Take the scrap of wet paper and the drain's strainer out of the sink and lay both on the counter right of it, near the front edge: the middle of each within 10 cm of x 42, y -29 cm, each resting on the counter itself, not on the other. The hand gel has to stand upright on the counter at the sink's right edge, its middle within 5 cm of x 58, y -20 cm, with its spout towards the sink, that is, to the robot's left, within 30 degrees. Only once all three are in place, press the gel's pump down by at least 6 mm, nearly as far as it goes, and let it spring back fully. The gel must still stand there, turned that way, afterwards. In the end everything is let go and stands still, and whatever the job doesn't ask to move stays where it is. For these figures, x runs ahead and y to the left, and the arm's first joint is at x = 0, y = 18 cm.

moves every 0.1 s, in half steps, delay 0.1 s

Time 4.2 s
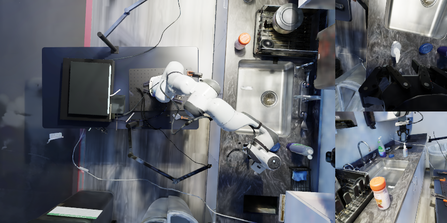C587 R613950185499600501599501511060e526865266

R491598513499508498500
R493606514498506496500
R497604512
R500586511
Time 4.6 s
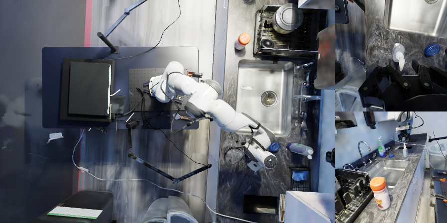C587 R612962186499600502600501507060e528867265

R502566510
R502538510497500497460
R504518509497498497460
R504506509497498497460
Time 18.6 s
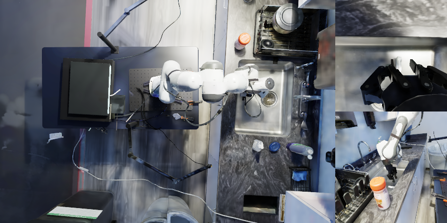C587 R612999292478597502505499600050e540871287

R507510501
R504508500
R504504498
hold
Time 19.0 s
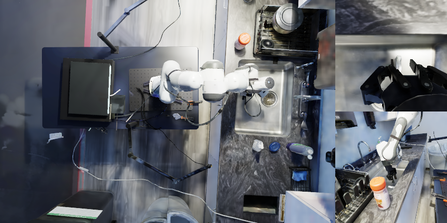C587 R613999293479598502506499600050e541871288

R500498496
R499498498
hold
hold
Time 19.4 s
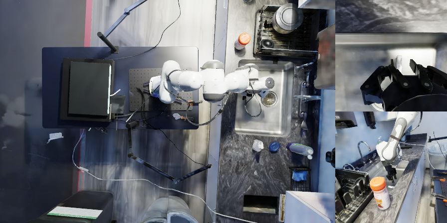C587 R614999292479598502506500600050e542872288

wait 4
R501522502500502500500
R503544503
R509568505500504500500
R511586506500506500500
R515584504
R514576502
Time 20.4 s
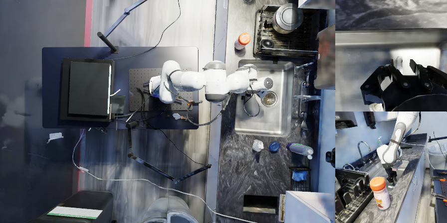C587 R613999293478598502508500600050e545876288

R515560500
R513546499
R513534499
R510526498
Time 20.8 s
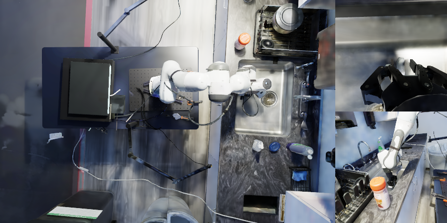C587 R614999294478598503509499600050e550882287

R508518499
R508512499
R508508499
R505504498
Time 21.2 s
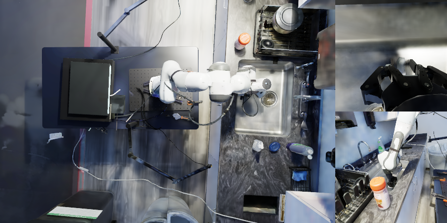C587 R614999294478598503509499600050e551884287

R505504498
R505504498
R504504498
R502504499
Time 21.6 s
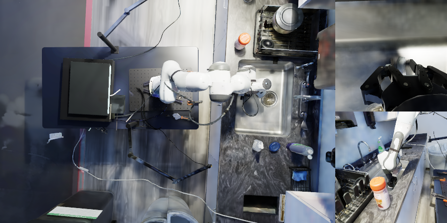C587 R615999293478598502509500600050e551884288

hold
hold
hold
hold
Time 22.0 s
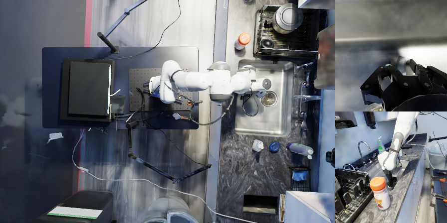C587 R615999293479598502509500600050e551884288

hold
R500500500500500500460
R500500500500500500460
R500502500500500500460
R500502500500500500463
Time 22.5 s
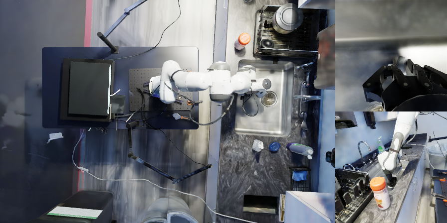C587 R615999293479598502509500600033e551884288

R497504499500500500472
R497506499500500500476
R497506499500500500477
R497506499500500500477
R497480499
R497454499
R497438499
R496422500
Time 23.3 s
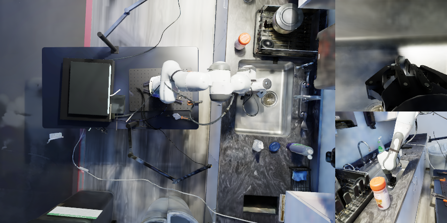C587 R616999293479598502509500600023e551884288

R489430500
R483444501
R477460504
R477472504
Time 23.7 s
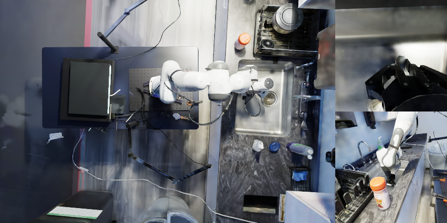C587 R618999293481598501509501600023e548880288

R483478506
R489484505
R496490506
R498496505
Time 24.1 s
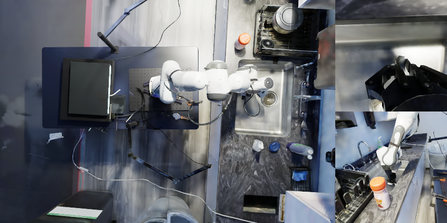C587 R615999293479598501508501600023e547878288

R502502504
R503504503
R503504501
R504504500
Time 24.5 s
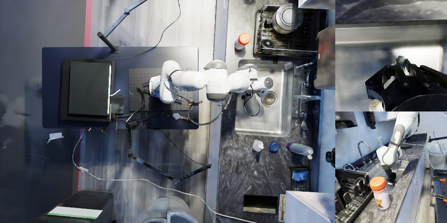C587 R615999293479598501509501600023e546877288

R504504500
R504504500
R504504500
R504504500
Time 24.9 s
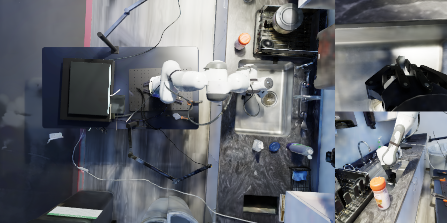C587 R615999293479598502509500600023e546877288

R504504500
R503484483502502499490
R503464468502504499490
R503430439500508500490
R500398417500510500490
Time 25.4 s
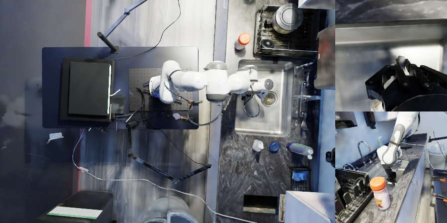C587 R615999291479598503510499599023e545876287

R498366398500514500490
R495348386500514500490
R485348375497516499490
R477356370497516499490
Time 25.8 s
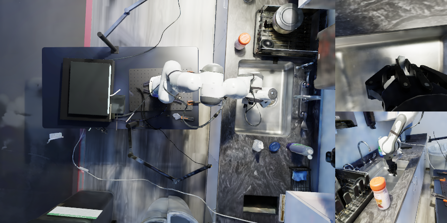C587 R616999276479598505517499599023e538869283

R459384361498518501490
R447408353498518501490
R433440346500518500490
R422464342500518500490
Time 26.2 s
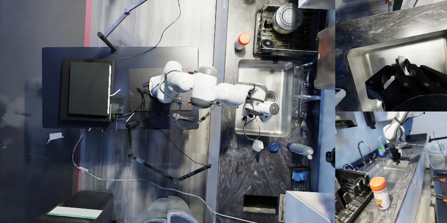C587 R611992254480598506526499597023e528862279

R418482342500516500490
R416490343500516500490
R424494341500514500490
R432494340498512501490
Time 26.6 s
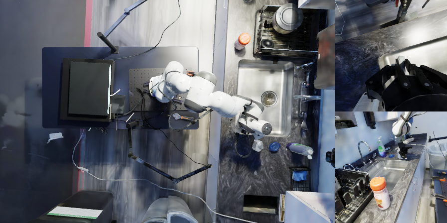C587 R600989228481598508534499594023e523861273

R447496335498510501490
R462502328498508501490
R475508323499508503490
R483514317499506503490
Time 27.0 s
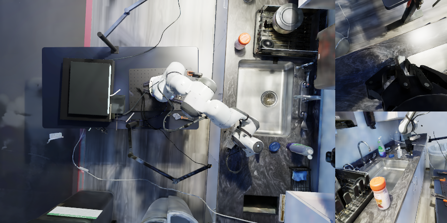C587 R589988204482598509539499592023e522863266

R490518322499506503490
R495518329
R500520355
R504520378499502503490
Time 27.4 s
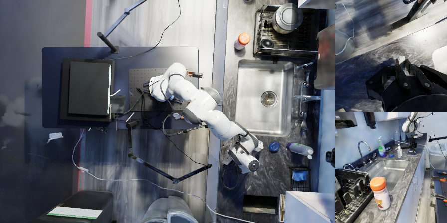C587 R585989179482598510542499591023e526871255

R509530408
R510540430
R510548454
R508552470
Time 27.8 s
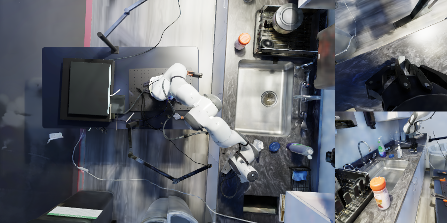C587 R584993167482598510543498590023e529879248

R509544481
R510534482
R511520480
R511510480
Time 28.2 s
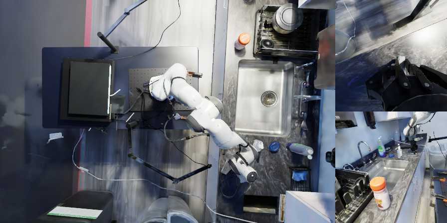C587 R584999166481597512543498590023e531883245

R511502480
R510502482
R508502483
R508504483
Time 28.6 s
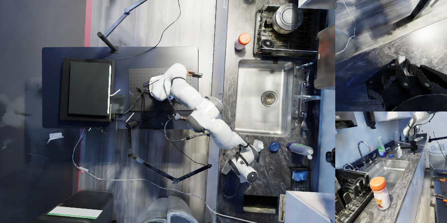C587 R585999165481597512543498590023e531884245

R506504484
R503502488
R501502493
hold
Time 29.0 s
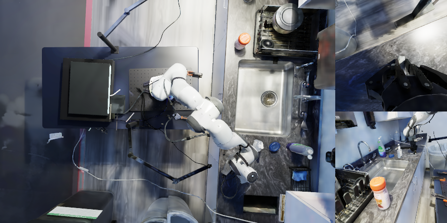C587 R585999164482598510543499590023e532885245

hold
hold
R499500503501502502515
R499498503501502502515
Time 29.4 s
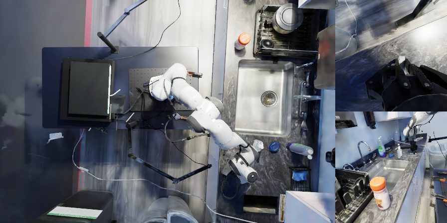C587 R585999163481598509542499591023e532885245

R499498503501502502515
R499498503500502500508
hold
hold
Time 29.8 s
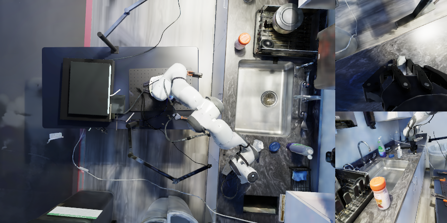C587 R586999163481598509542500591038e532885245

hold
hold
hold
hold
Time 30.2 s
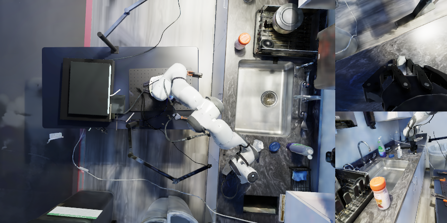C587 R586999163481598509543500590038e532885245

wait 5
R499474503
R499450503
R500422524
R504402547499500498500
R508422595498500495500
R510448638497500493500
